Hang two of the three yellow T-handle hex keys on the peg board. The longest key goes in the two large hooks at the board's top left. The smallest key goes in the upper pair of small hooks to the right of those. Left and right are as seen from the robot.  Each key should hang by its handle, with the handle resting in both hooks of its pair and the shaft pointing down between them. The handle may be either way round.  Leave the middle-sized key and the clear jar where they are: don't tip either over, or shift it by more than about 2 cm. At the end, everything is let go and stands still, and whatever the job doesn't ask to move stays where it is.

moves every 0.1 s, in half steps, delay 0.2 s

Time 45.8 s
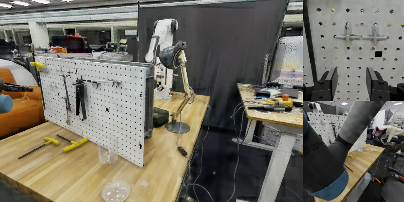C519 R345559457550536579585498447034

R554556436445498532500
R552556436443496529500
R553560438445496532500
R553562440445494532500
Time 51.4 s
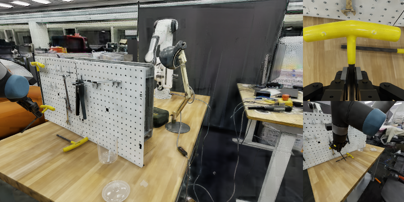C519 R371579430529585543587495451007

R491414544559504465493
R492416548560504468493
R492416552560504468493
R495418557560502468493
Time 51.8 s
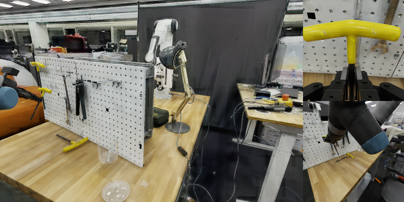C519 R369563438546555570585496447007

R495416562555502468493
R501422564544502477493
R507426566531502483493
R509446552516500491493
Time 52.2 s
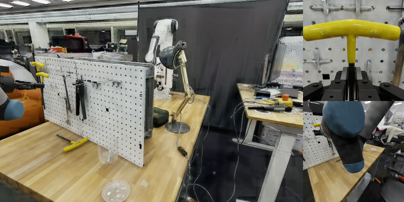C519 R368548448554516582583500445007

R512464538508500494493
R509484516
R506492508
R504498501
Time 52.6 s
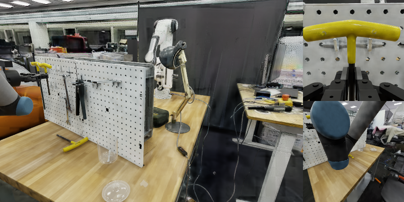C519 R370539457555504583583501445007

R503496503
R502496501
R502496501
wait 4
R507500511500502500493
R512502521
R519506532500506500493
R522510535
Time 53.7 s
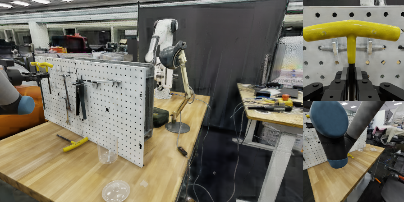C519 R371539458556504583583501444007

R522510533
R521510531
R514514522
R509522516
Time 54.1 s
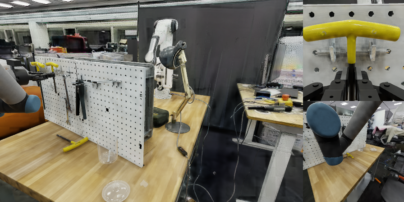C519 R374539464558504582582501442007

R504526506
R503526503
R501522503
R501520503
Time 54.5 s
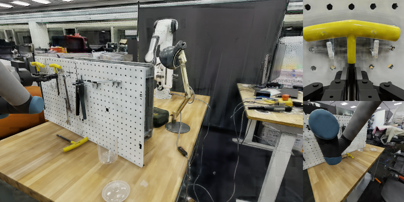C519 R376541466558504582582501442007

R499514502
R500510500
R500508500
R500506500
